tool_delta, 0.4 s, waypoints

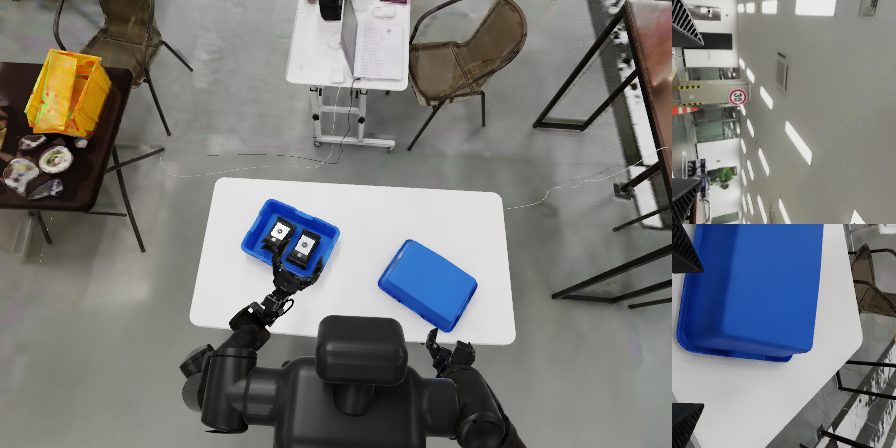R 400 1388 165, 34 62 71, 90 0 -43, 104. L -74 1146 401, 46 -43 78, 88 9 -47, 104. Camera 1507, 1 93 37, 100 -1 0

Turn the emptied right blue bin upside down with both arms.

done
